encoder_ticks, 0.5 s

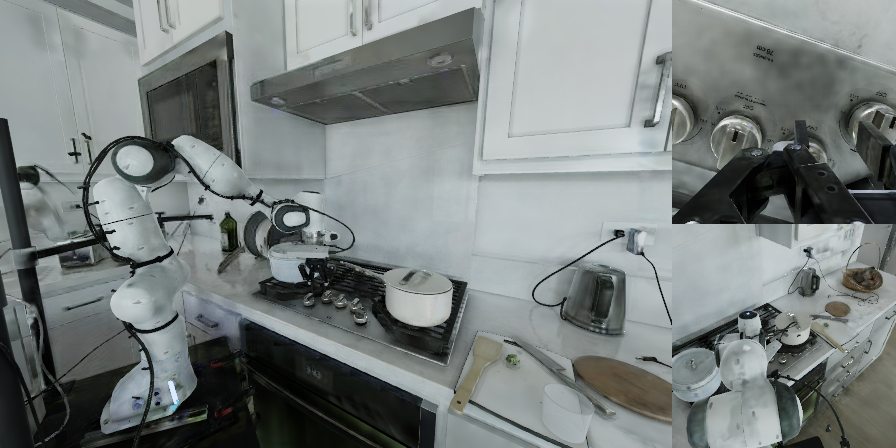R joints -23 -13 14 -138 3 129 -53, 468 -75 84, 4 -3 -100, -66 75 -5, 36. Camera 61 -819 459, 54 83 -16, 84 -55 -1
1782,1900,2211,474,2080,3515,1445,36

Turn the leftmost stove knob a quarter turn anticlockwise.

1791,1848,2275,410,2088,3546,1710,36
